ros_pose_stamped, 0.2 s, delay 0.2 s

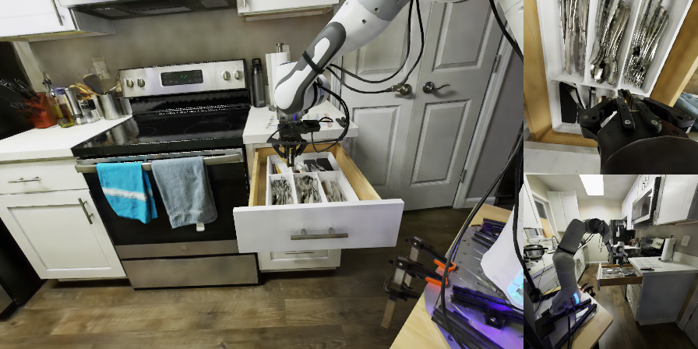R 651 -32 -69, 2 -1 -100, 54 84 1, 13. Camera 59 607 321, 69 -58 -44, -67 -74 -7
pose: {position: {x: 0.6515, y: -0.0322, z: -0.0692}, orientation: {x: 0.282, y: 0.959, z: 0.000, w: 0.012}}
gripper: {position: 0.0125}

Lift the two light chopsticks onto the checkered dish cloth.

pose: {position: {x: 0.6450, y: -0.0288, z: -0.0652}, orientation: {x: 0.286, y: 0.958, z: -0.002, w: 0.000}}
gripper: {position: 0.0000}
